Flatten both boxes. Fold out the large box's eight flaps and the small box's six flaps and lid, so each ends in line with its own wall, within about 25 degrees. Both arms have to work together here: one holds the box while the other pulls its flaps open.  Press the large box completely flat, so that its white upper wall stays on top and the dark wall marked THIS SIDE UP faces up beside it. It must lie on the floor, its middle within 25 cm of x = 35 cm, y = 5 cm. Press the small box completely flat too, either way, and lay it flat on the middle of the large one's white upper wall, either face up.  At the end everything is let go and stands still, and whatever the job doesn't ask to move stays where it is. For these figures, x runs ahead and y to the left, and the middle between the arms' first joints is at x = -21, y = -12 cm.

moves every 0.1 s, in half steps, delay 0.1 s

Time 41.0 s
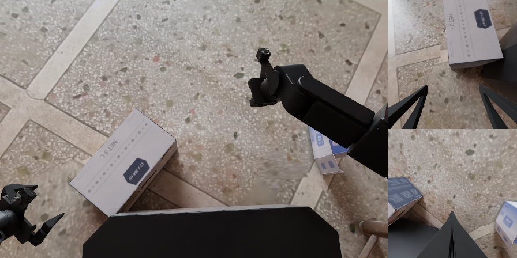C577 R548685312481598508597517518000e610613261 L413689247541581543572500431098e376585188

L494490494502492499500
L495488497
L496488506
L494488513
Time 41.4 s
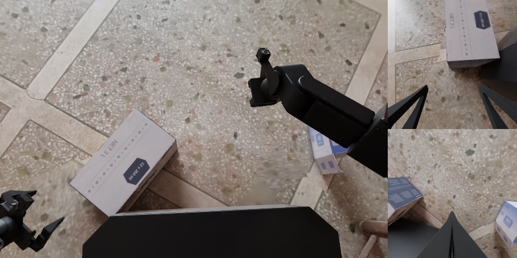C577 R548685312481598508597517518000e610613261 L413688244541580544575499434098e376583188

L494488515
L494488513
L494488513
L494492508e500498494
L497498505e501504491
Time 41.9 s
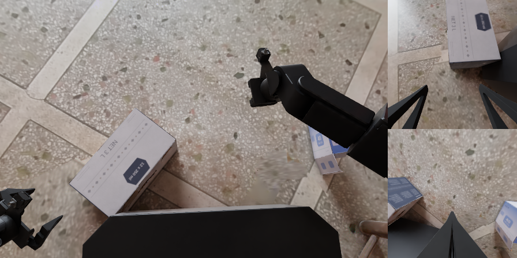C577 R548685312481598508597517518000e610614261 L412687245540580545575500434098e376582188

hold
L504504499
L504502499
L504502499
L504502499
hold
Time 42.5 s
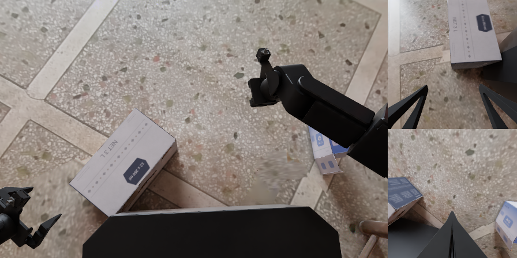C577 R548685312481598508597517518000e610614261 L412686246540580546575500434098e376582188

hold
hold
hold
hold
L516522492506512492478
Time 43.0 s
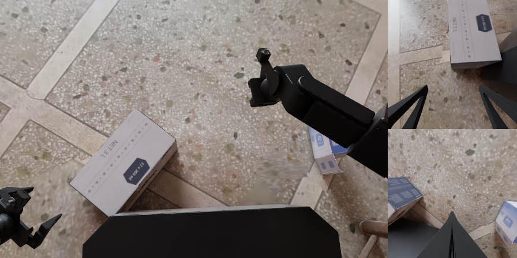C577 R548685312481598508597517518000e610614261 L412687246540580546575500434098e376584187

L533542487511524484478
L531558492513520481466
L524560490509522484479
L519556494510522486467
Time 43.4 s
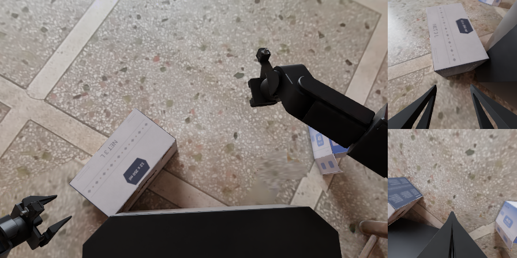C577 R548685312481598508597517518000e610614261 L421694242558570542560498420058e378595184

L521554495512524485479
L525562492509522484468
L525566494510520486480
L514548497506510492490
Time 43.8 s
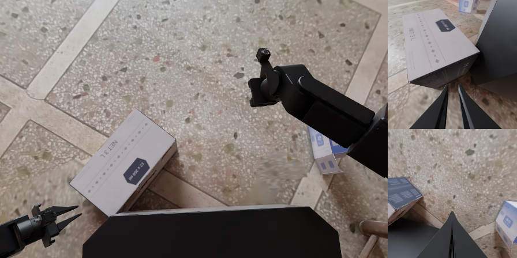C577 R548685312481598508597517518000e610614261 L428704240574558534542500409013e383609186

L507552502
L505562503
L510562505
L524560502498498501491
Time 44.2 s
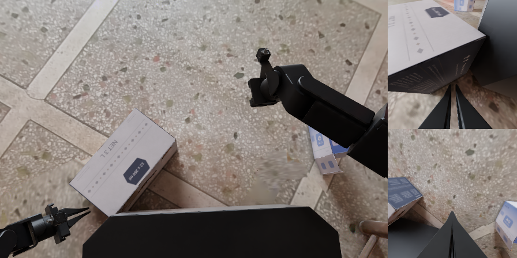C577 R548685312481598507597517518000e610614261 L433717239577555533540500408008e389620190

L520560510499500503491
L532538532
L542516543
L542498551
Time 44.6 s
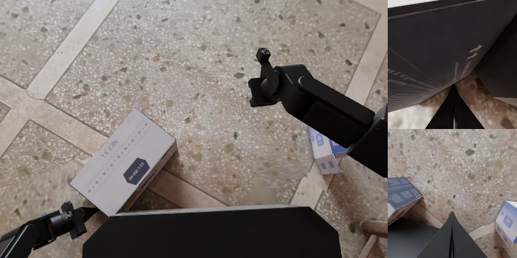C577 R548685312481598507597517518000e610614261 L437725241575557532540499408000e395628193

L550494561
L544490551
L547490552
L542496551
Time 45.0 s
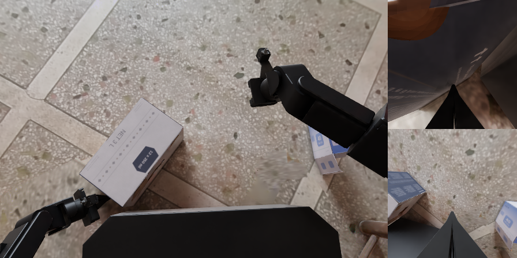C577 R548685312481598507597517518000e610614261 L445726250575557532540499408000e398632197

L535492549
L542492549
L539498548
L544494555
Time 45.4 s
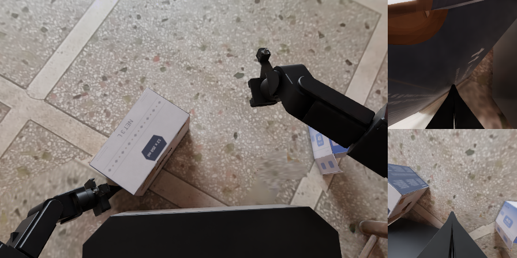C577 R548685312481598507597517518000e610614261 L454726258575558532540499408000e402635201

L543492553
L519498525
L501500510
L468468504
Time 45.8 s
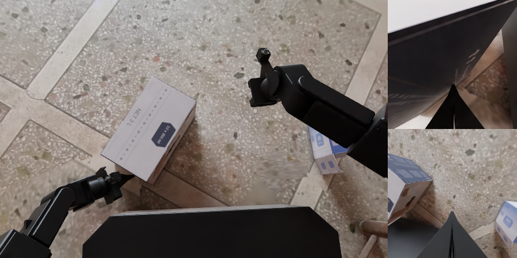C577 R548685312481598507597517518000e610614261 L460725264576556533540500408000e404636204

L441436507
L419418517502510512514e439440489
L412420527501518521512e442434505
L439418539501524521525
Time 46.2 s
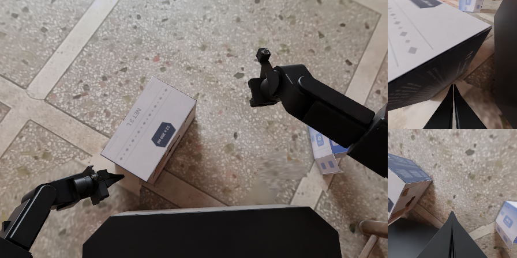C577 R548685312481598507597517518000e610614261 L451715264575560527536497407006e398631204

L451418548501528521516
L449422544501528523524
L446436535500528525516
L460450530499530523521
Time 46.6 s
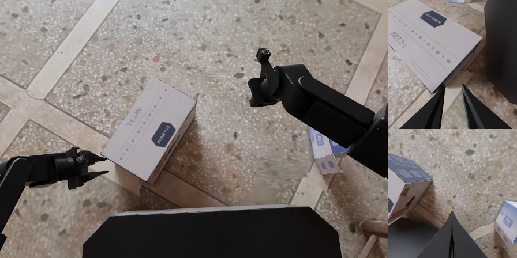C577 R548685312481598507597517518000e610614261 L443702270570571511517499401037e393621211

L469456540501530523513
L480466547504530520516
L487474551506530517510
L500484551505532515515
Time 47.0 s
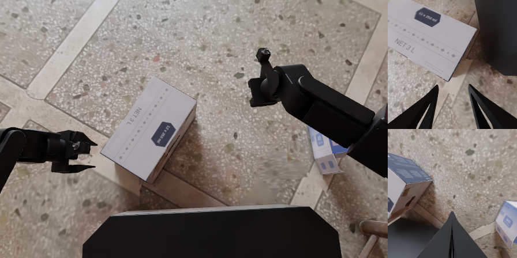C577 R548685312481598507597517518000e610614261 L437695277558581497494501400059e392614222

L513492551505532515510
L514496548503532516515
L507496546503532516510
L502496544503528516515
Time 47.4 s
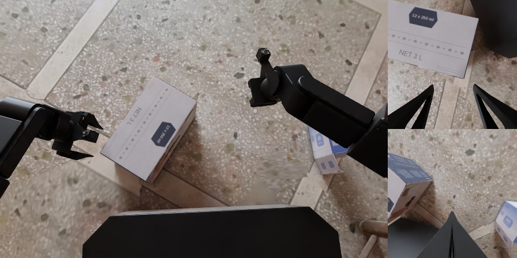C577 R548685312481598507597517518000e610614261 L440693288545588486467502406080e398609238

L500496538503522514510
L499498530502518512505
L497500518503510508500
L497498516502508506510
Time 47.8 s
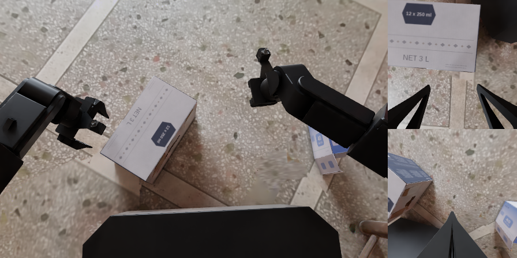C577 R548685312481598507597517518000e610614261 L441693293537591482455501411089e403606247

L494498515500508506510
L498496520502510506506
L501494523504510505500
L496496518503510508500
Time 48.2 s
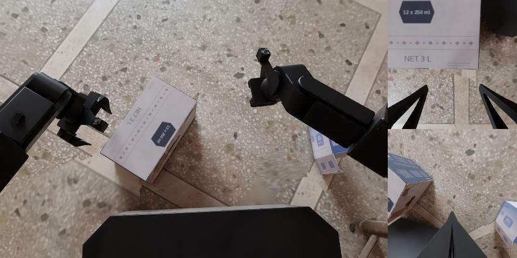C577 R548685312481598507597517518000e610614261 L441693295533593481449500414098e406604250

L496496518501510508500
L497496511499506504500
L499496509
L491498505
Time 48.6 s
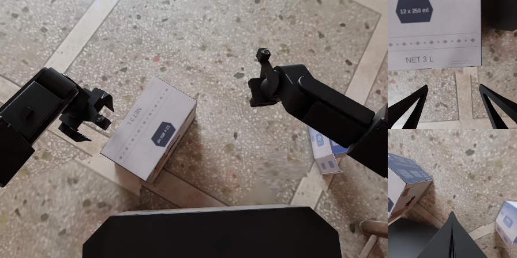C577 R548685312481598507597517518000e610614261 L442693297529594479444499417098e408603253

L491496503
L491496505
L493496504
L493496504
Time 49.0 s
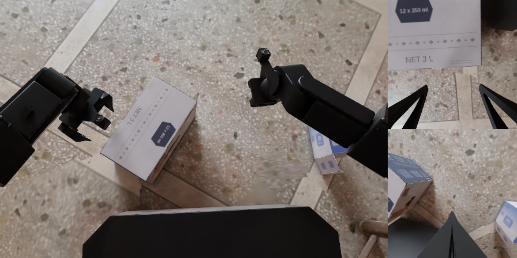C577 R548685312481598507597517518000e610614261 L441693298528594479444499417098e408603254

L494498502
L496500501
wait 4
L501528502500498500500
L506558504
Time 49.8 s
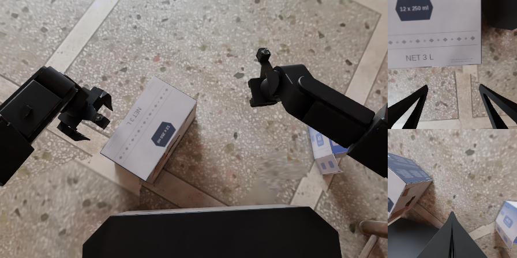C577 R548685312481598507597517518000e610614261 L441693299528594480444499417098e409603254

L512580498
L523588486496498499500
L521582489
L511556490
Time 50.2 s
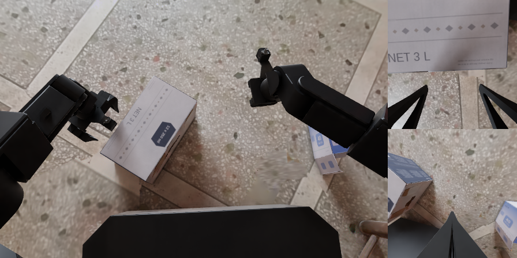C577 R548685312481598507597517518000e610614261 L443708300529594482445501417098e416610256

L524532477497494503500
L539520466499492503500
L562512446498484494500
L561504437500478494500
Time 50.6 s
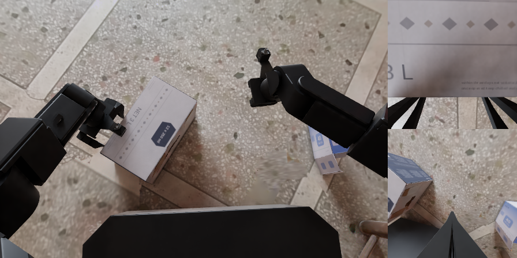C577 R548685312481598507597517518000e610614261 L447713296526595482451498413098e418616254

L552498440500474494500
L551496445500472494500
L563494454502472493500
L567494454502474493500
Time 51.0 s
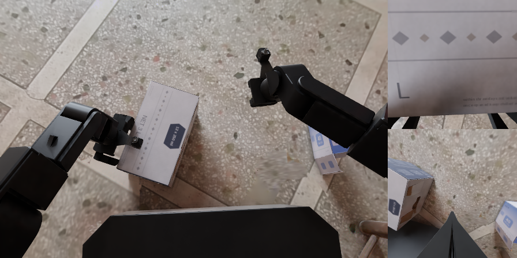C577 R548685312481598507597517518000e610614261 L457713284529595489472497404098e414628238

L577494459502474493500
L593494463503474491500
L597494469504478488500e537560439
L587496471501480491500e531542454
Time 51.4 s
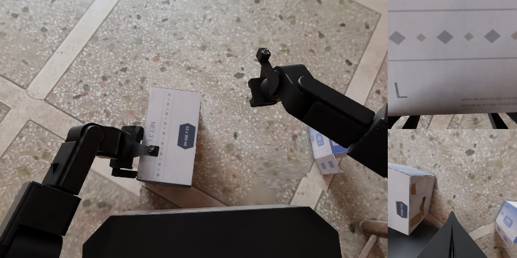C577 R548685312481598507597517518000e610614261 L471713277534594496492498400098e418641224

L569498479502492499500
L585496484500498494500
L585496488500502494500
L574494494502502493500
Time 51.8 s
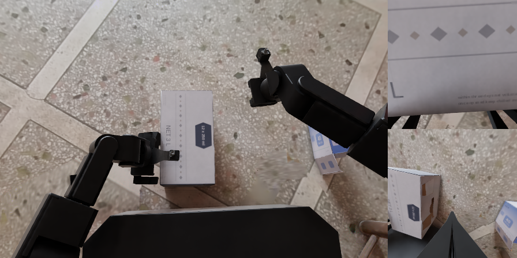C577 R548685312481598507597517518000e610614261 L481714274531595497496498400098e424647219

L530454494
L500412494
L501396515506498498500e470482506
L511402521506500498500e466468530
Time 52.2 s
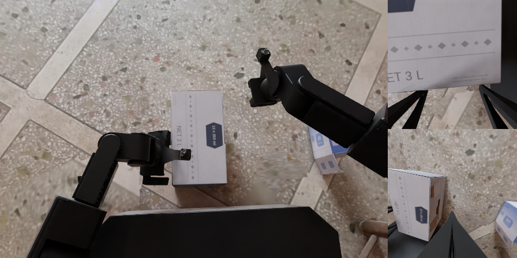C577 R548685312481598507597517518000e610614261 L489700274536593496498496400098e426648220

L511444526506506504500
L519476532505502503500
L526496521
L532500514e512492530
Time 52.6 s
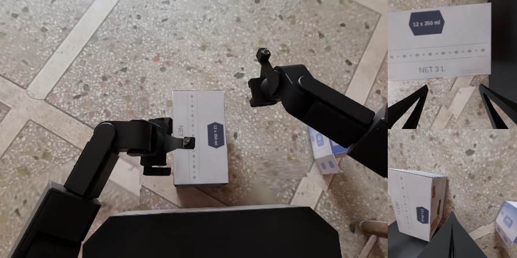C577 R548685312481598507597517518000e610614261 L490692279533594498496499400098e424645226

L528498514e506488530
L515498512
L510500509
L513500508
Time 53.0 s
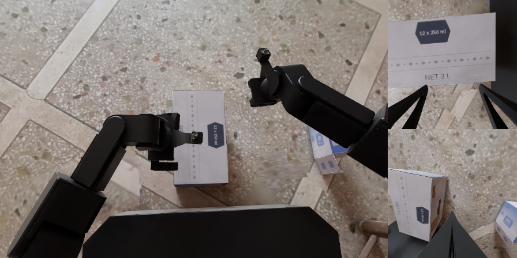C577 R548685312481598507597517518000e610614261 L494692281533594498495499400098e426643230

L520496510
L522496509e506492519
L516498505e501490516
L504500501
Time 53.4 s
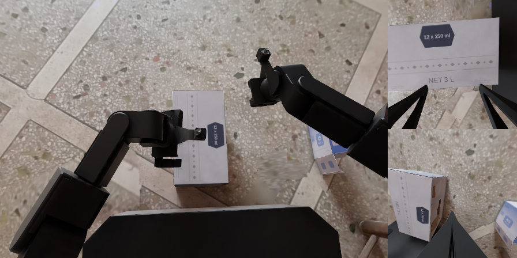C577 R548685312481598507597517518000e610614260 L496691283534594498496499400098e427643232

hold
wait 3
R497518491496506514510 L501512502500494500500
R494534481492514528510 L499526504500488500500
R502556468487520530517 L496534499500492500500
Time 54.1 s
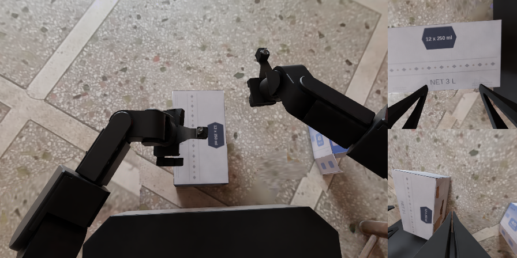C577 R544687311470595507595529515008e611617258 L496693285533594500499501400098e427642233

R512564466486522528511 L503536491
R511560471487522530515 L506530494
R507560470487520530511 L508528493
R501564466491514530512 L508518493
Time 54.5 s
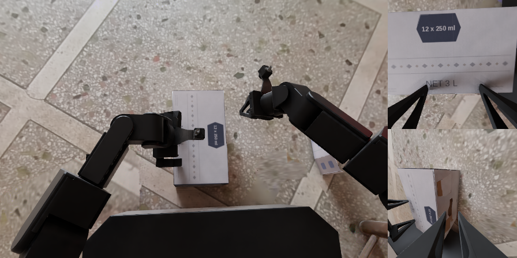C577 R542697304449586503586551500027e613626249 L496698285535594501500501400098e428643232

R493566460496510531508 L507516489
R485566456496506527509 L506516487
R477564457497504522506 L508516487
R472550467497504518500 L506516487
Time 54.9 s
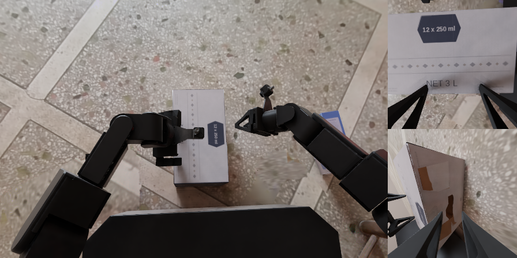C577 R540707297434575505575566498037e613633241 L496698286535594502500502400098e428643232

R465540482497502509500 L506516487
R465532497 L506516487
R469520502 L506516487
R473508501 L506516487
